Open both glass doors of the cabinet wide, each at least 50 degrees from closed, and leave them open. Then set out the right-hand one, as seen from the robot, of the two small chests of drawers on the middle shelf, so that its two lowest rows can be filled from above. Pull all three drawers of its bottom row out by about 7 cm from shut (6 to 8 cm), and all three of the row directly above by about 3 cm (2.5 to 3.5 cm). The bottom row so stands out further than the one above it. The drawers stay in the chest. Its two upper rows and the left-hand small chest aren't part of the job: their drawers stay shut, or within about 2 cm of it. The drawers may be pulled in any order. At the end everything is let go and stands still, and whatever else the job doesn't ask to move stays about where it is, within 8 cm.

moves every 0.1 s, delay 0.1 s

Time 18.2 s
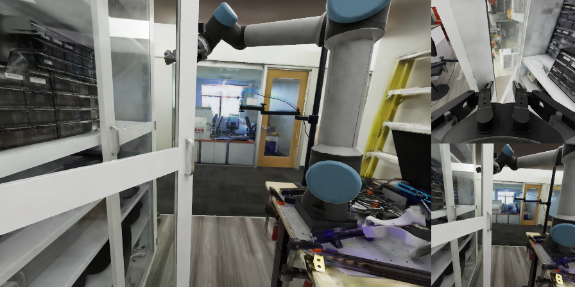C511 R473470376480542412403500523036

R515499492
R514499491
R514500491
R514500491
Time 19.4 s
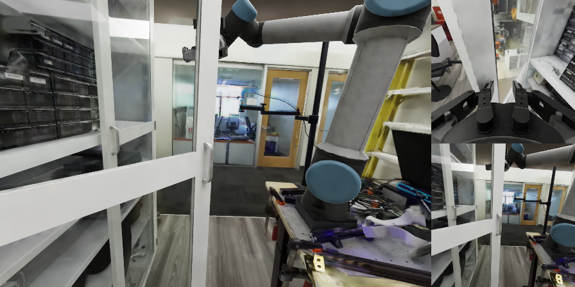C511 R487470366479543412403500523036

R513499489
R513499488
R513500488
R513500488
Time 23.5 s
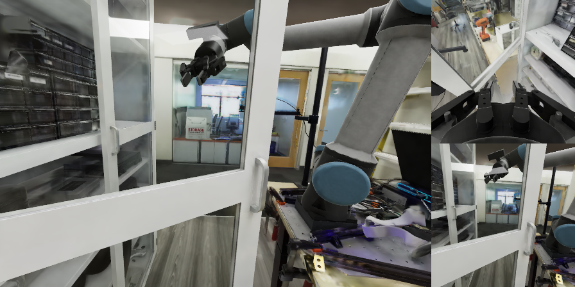C511 R483487366475564427409510539036

R458539530508513494500
R464535526507512496500
R470529521506510497500
R478522515504508498500
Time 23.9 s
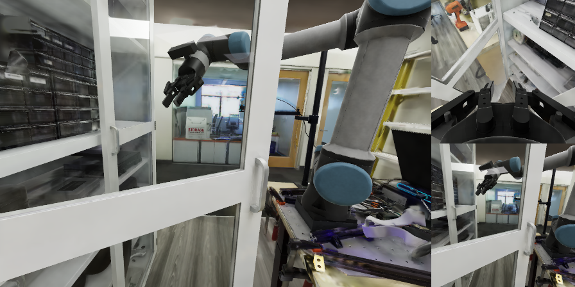C511 R468500376469573439416510554036

R486514510502505498500
R494508504
R499503501
hold
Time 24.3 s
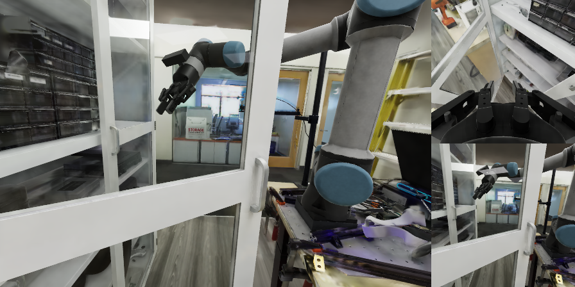C511 R463504380466575443420509559036

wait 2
R499502500500501500500
R494506503501502500500
R488511508502505499500
R482516513503507499500
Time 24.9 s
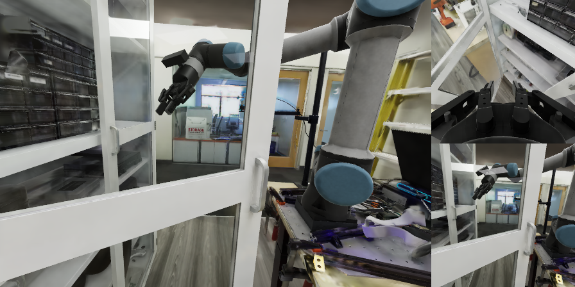C511 R462505381465575444421509561036

R477520516504510499500
R472524519504512500500
R469527521504515500500
R467528523504516501500
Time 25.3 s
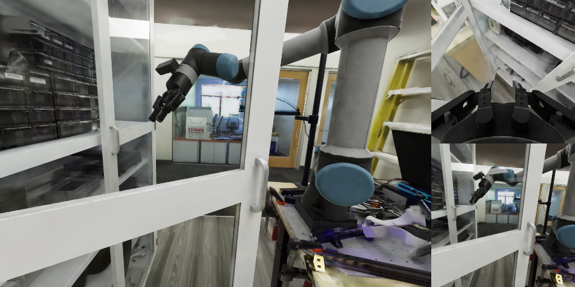C511 R452513388458578454431505573036

R466529523504518501500
R465528524503519502500
R466528523502520503500
R468526522501520505500
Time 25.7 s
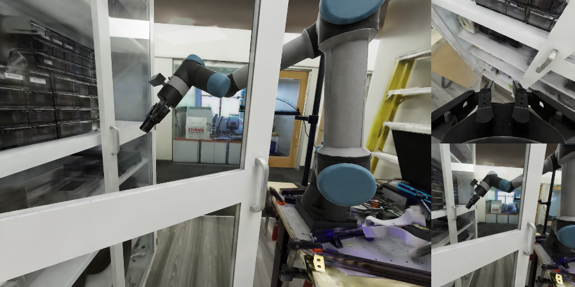C511 R439523397446579469450500587036

R470525520500520506500
R473522519499520507500
R476519517498519507500
R480516515498518508500
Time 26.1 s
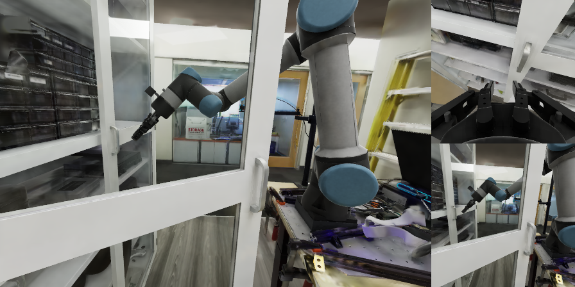C511 R430530404435574482471497596036

R484514512497516507500
R487512510497513507500
R491509508497510506500
R493507505498508505500
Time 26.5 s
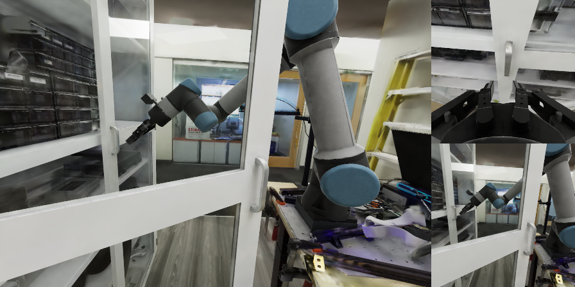C511 R424534409426567493490498599036

R497505502498505502500
R499504500
R500502500
hold
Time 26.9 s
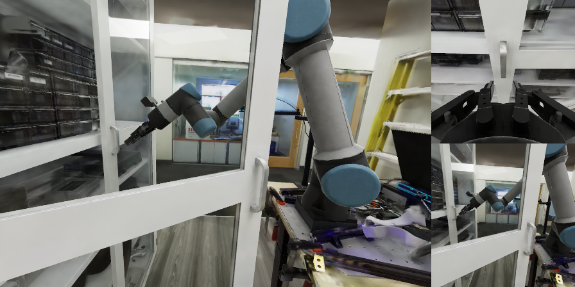C511 R423535409424565496495500600036

hold
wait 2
R494501500500500500488
R488500499500500500488
R483500499500500500489
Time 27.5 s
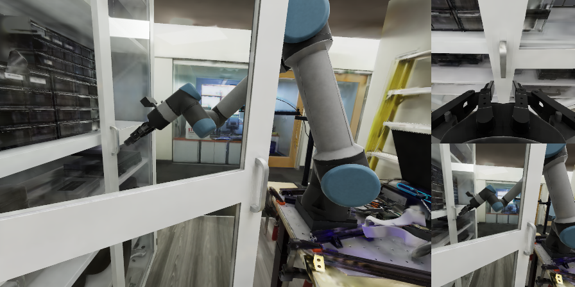C511 R422536410424565496495500600030

R483499499
R483500499
R483499498
R488499498
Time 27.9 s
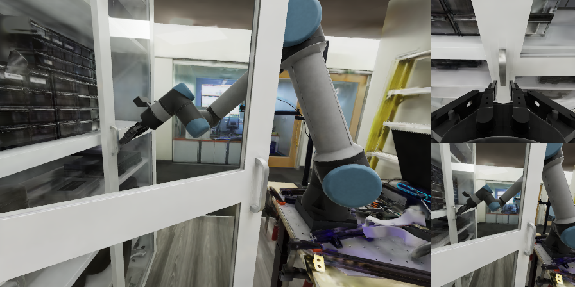C511 R415536409424565496495500600024

R493499499500500501492
R496499499500500501492
R496499499500500500489
R496499499
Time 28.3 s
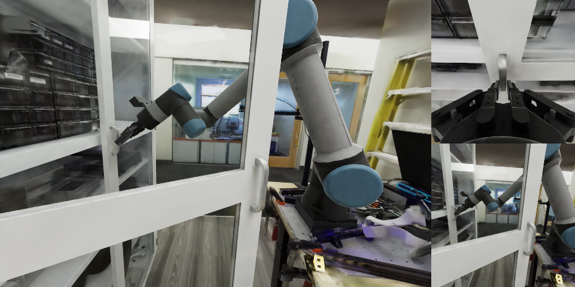C511 R413536409423564496496500600016

R498499500500500500484
R498499500500500501487
R499499500500500500487
R499499500500500500487
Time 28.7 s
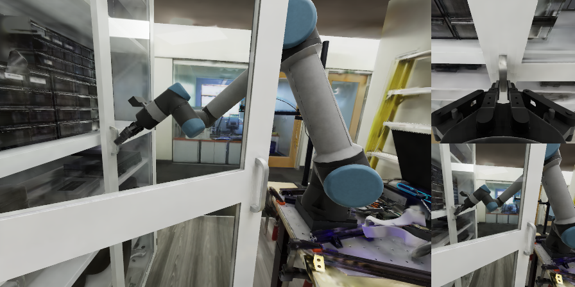C511 R412536409424564496496501600013

hold
hold
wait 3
R506499501501499500490
R512499501501497500490
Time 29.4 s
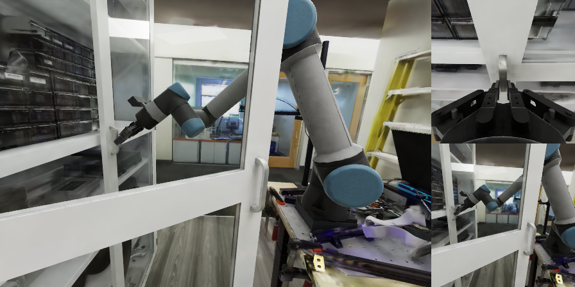C511 R412536409424565496495501600013

R517499502500496500490
R517499502500496500490
R517499502500497500490
R517499502500497500490
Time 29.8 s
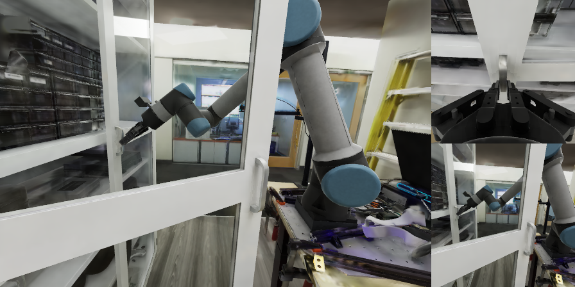C511 R418536410424565493491500600013

R516499502499497500490
R516499502500497500490
R516499503500496500490
R517499503500496500490
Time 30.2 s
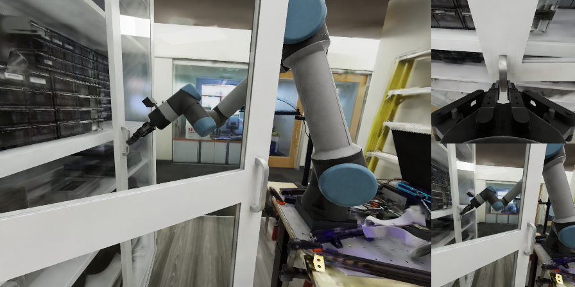C511 R424536411424565490487500599013

R517499503499496500490
R518499503500497500490
R518499503500497500490
R516499503500497500490
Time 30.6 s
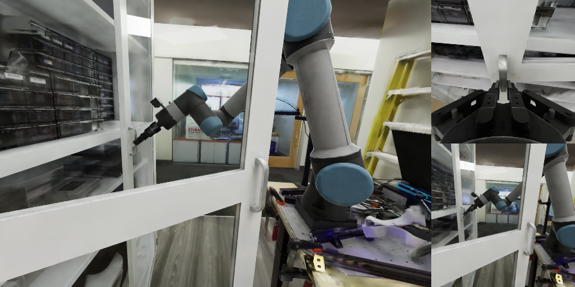C511 R429536412425565487483500599013

R516499504500496500490
R516499504500496500490
R517499504500496500490
R517499504500497500490
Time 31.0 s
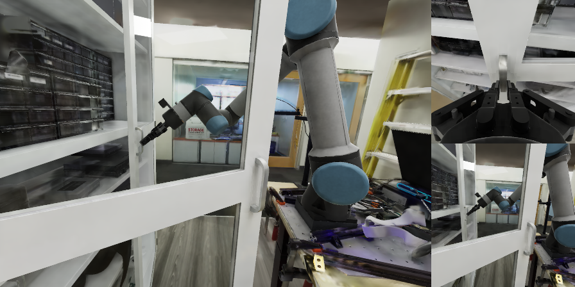C511 R435536413425565484479500598013

R517499505500497500490
R517499505500497500490
R516499504499497500490
R516499505500497500490
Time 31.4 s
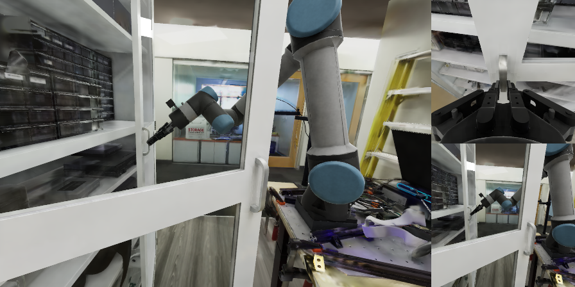C511 R440536414426565481475500597013

R516499505500496500490
R516499505500496500490
R516499505499496500490
R516499506500497500490
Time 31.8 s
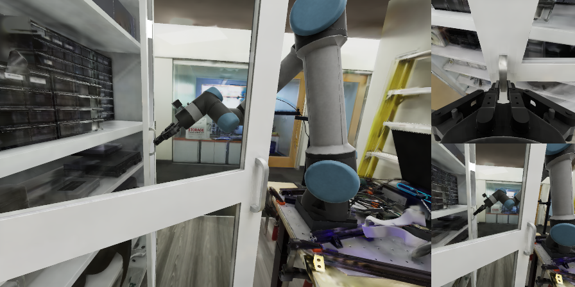C511 R446536416427565477471500596013

R517499506500497500490
R516499505500497500490
R516499506500497500490
R515499506500497501490
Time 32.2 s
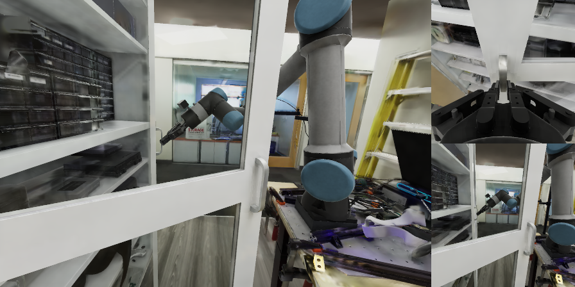C511 R452536418428565474467500594013

R516499506500497501490
R516499507500496500490
R516499507500496500490
R516499507500496500490
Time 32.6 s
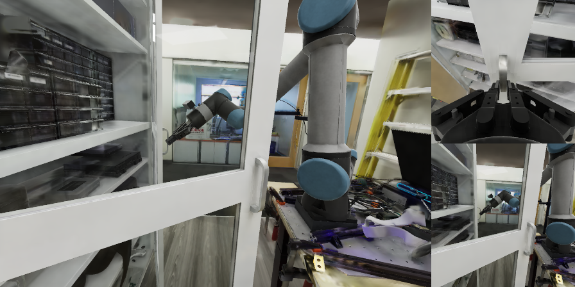C511 R457536421429565471462500593013

R515499506
R515499507500497500490
R515499507500497500490
R515499507500496500490
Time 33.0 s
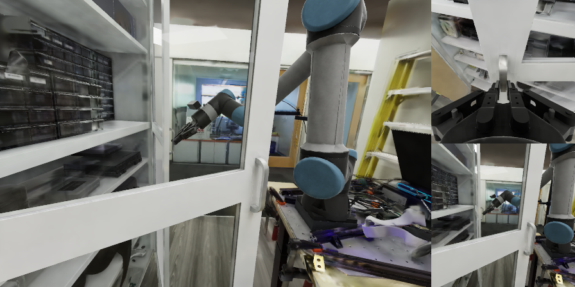C511 R462536423430565469459500591013

R515499508500497500490
R515499508500496500490
R515499508500496500490
R514499507500497500490
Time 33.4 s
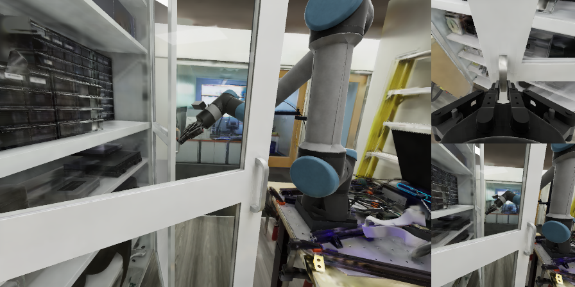C511 R467536426432565466455500589013

R509499504499499501523
R504499502499500501523
R501499500500500500523
R501500500500500500513
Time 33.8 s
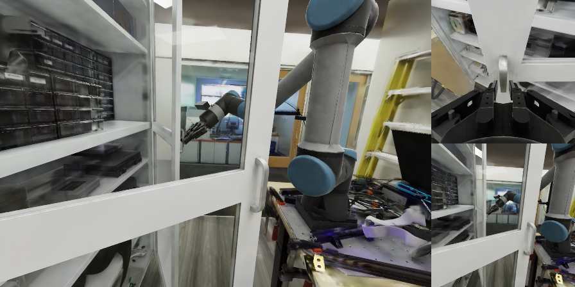C511 R470536427432564464454500589035

hold
hold
hold
hold
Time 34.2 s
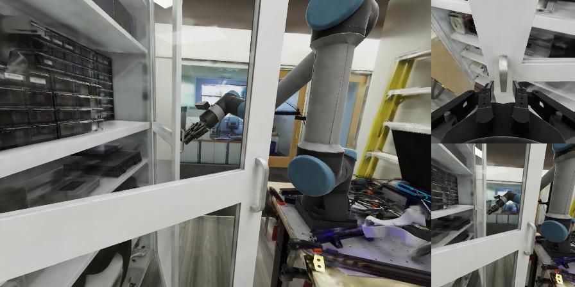C511 R470536427432564464454500589036

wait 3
R509488504500507500500
R519477508500514501500
R523471506499520502500
R520474500499521503500
R516478492499521502500
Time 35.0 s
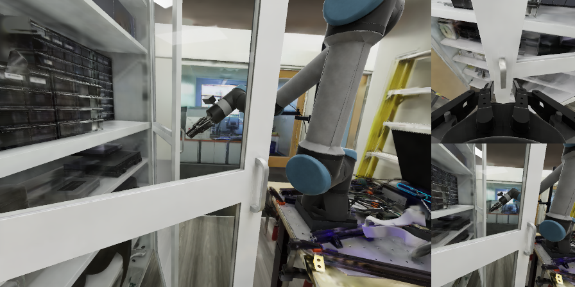C511 R477527429425562478472500596036

R515480488500521502500
R511482485499521502500
R509482484499521503500
R504481483499520503500
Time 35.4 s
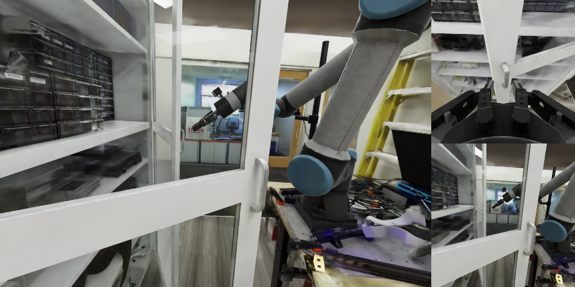C511 R481520424420560499499500600036

R502480482500520503500
R497479479500520503500
R495479477501521503500
R491478476501521504500
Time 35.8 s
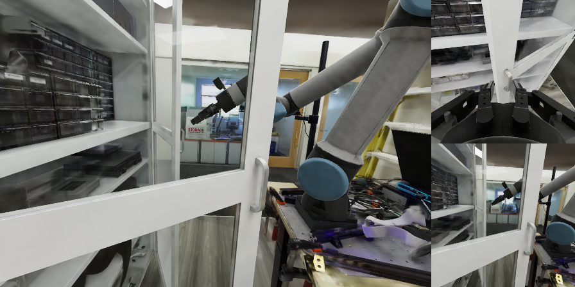C511 R481513419420558517521500598036

R490477477501521504500
R488477478501520504500
R488477480501520503500
R486476483502520503500
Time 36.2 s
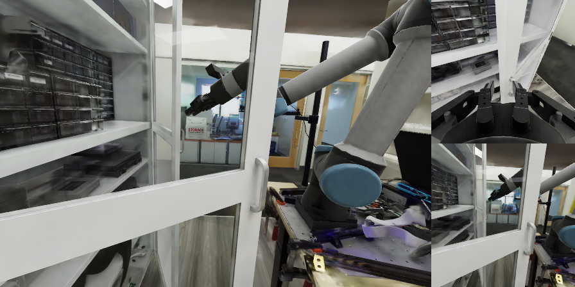C511 R477504410426553541549500587036

R485475487502520503500
R481475489502520503500
R478476491501521502500
R474476491502521502500
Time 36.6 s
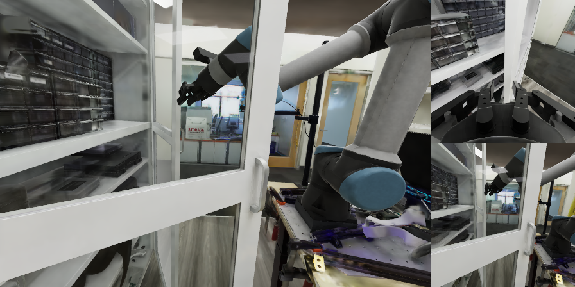C511 R471494406438549561570500572036

R473475492502521502500
R471474494502520502500
R471472496502520502500
R471470501503520501500
